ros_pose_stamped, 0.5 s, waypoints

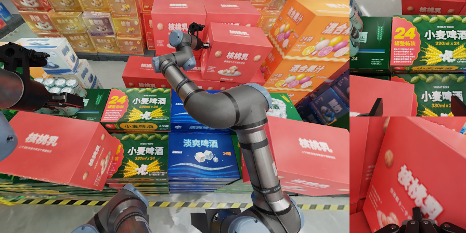R 961 -261 1186, 56 -70 -45, -61 -71 36, 0. L 374 309 1321, 46 -2 -89, -1 -100 1, 87. Camera 90 -10 1671, 56 -4 -83, -4 -100 2
right_pose: {position: {x: 0.9611, y: -0.2615, z: 1.1860}, orientation: {x: 0.827, y: -0.206, z: 0.416, w: 0.318}}
right_gripper: {position: 0.0000}
left_pose: {position: {x: 0.3741, y: 0.3093, z: 1.3207}, orientation: {x: 0.971, y: -0.004, z: 0.238, w: 0.007}}
left_gripper: {position: 0.0875}

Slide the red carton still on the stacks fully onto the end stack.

right_pose: {position: {x: 0.9607, y: -0.2714, z: 1.1860}, orientation: {x: 0.827, y: -0.207, z: 0.413, w: 0.320}}
